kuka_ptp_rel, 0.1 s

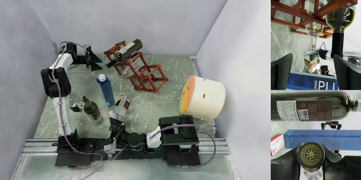R joints 91 107 28 75 29 -82, 109 101 127, 48 87 -7, 11 2 99, 27. L joints 6 137 115 -46 79 -17, 485 196 175, 19 -97 -17, -8 -18 98, 74. Camera -126 -3 854, 52 -4 -85, -1 -100 4

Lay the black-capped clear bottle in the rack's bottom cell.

R: PTP_REL {A1 -0.38, A2 0.70, A3 0.02, A4 0.14, A5 -0.19, A6 -0.11}
R: GRIP(0.0)
L: GRIP(73.9)
